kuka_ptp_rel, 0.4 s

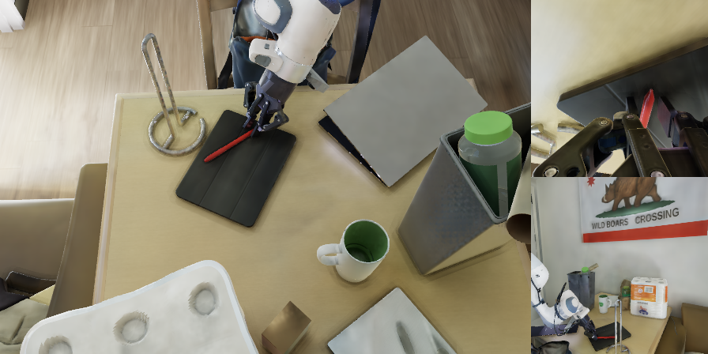R joints 30 47 -29 -110 -37 169 92, 675 -3 28, 36 -38 -85, 72 69 0, 26. Camera 1281 112 974, -45 -6 -89, -14 99 0

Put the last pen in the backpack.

PTP_REL {A1 -0.06, A2 -0.03, A3 0.07, A4 0.04, A5 -0.04, A6 -0.06, A7 -0.02}
GRIP(26.2)
